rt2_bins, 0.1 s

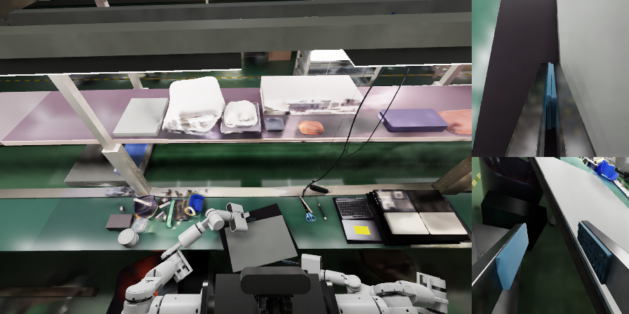R 214 -150 34, 28 87 -40, 89 -7 45, 46. L 477 -2 26, 17 -73 -66, -98 -22 -1, 0. Camera -42 73 1251, 64 2 -77, 0 -100 -3

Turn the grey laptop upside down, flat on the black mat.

0 127 133 128 126 123 131 132 128 128 128 128 128 128 255
